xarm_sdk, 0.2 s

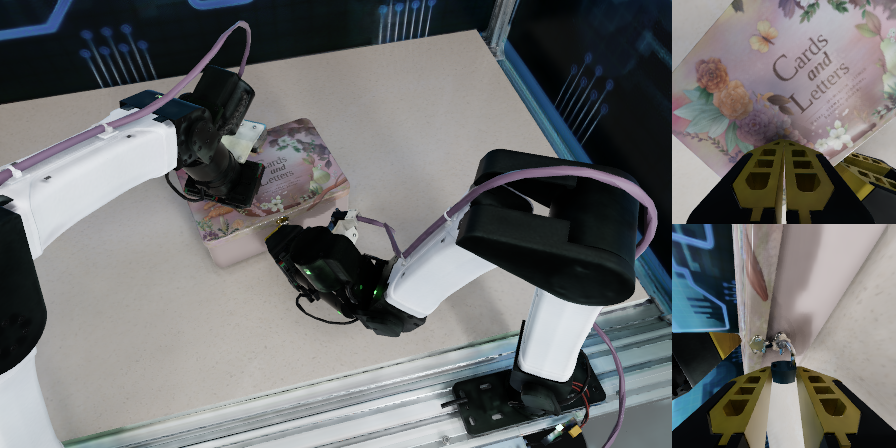R 286 -10 57, 79 43 -44, -31 -34 -89, 23. L 361 34 98, 27 -17 -95, -50 -86 1, 0. Camera -103 -8 702, 53 -13 -84, -23 -97 0
right.set_servo_cartesian([286.1, -10.4, 57.1, -116.5, -7.4, -57.5])
right.set_gripper_position(213)
left.set_servo_cartesian([361.2, 34.1, 98.4, 179.5, -18.5, -30.1])
left.set_gripper_position(0)

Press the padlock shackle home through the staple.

right.set_servo_cartesian([282.8, -10.5, 56.1, -122.5, -14.2, -46.4])
right.set_gripper_position(0)
left.set_servo_cartesian([358.5, 37.1, 94.2, 180.4, -16.9, -30.3])
